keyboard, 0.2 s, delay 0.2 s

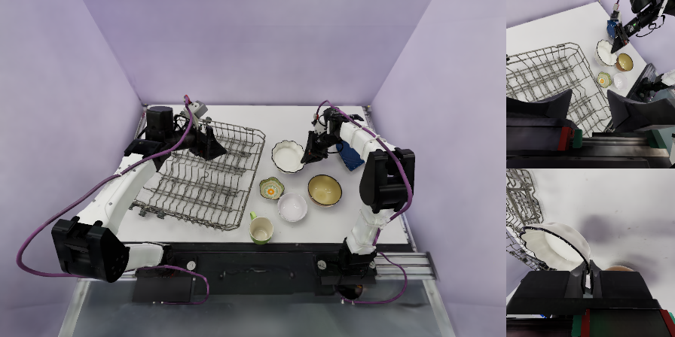R 204 758 489, -43 89 19, 89 44 -6, 7. L -120 603 446, 76 42 50, 65 -36 -67, 80. Camera 857, 0 86 51, 100 0 0

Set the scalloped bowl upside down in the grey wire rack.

R> a20 r8 w2 i3 j3 x7 L> a1 r1
